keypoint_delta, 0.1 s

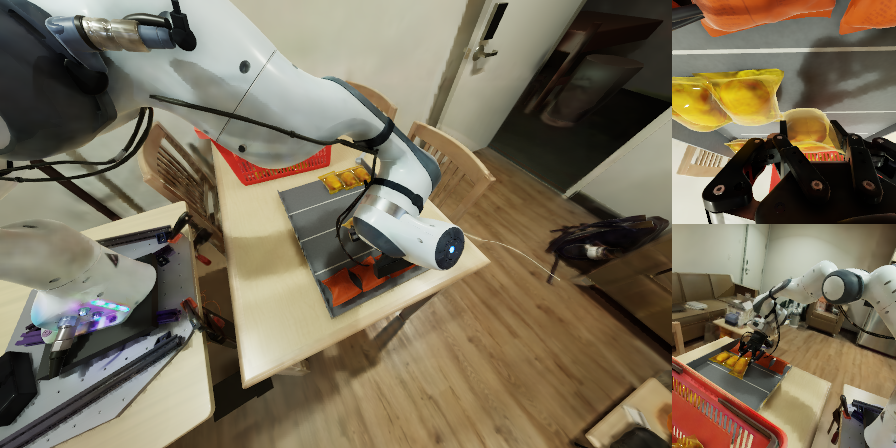R 76 512 382, -29 70 65, -92 0 -40, 52. Camera 575, 0 80 61, 100 1 0

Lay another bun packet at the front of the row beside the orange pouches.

R499495498496500499504500503
